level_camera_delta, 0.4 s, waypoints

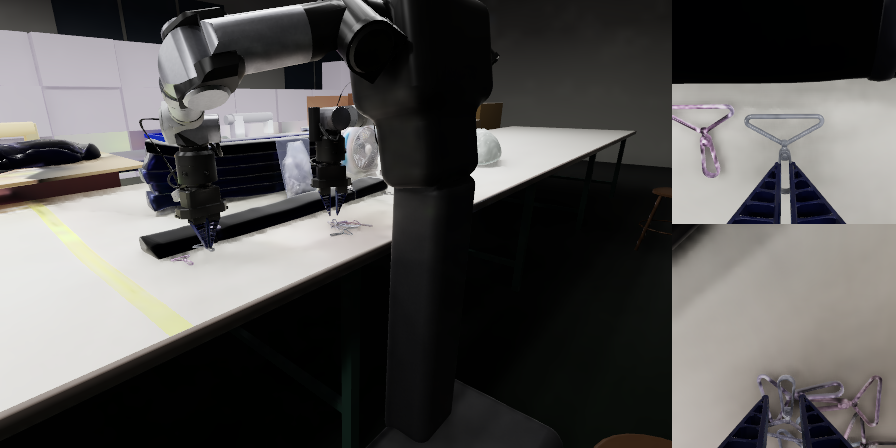R -12 338 1142, -1 100 0, 97 0 25, 22. L -322 342 884, 0 100 0, 67 0 74, 8. Camera 372, 0 31 95, 100 1 0

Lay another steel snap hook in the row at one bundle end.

R502516500500500499499 L500516498500500500492
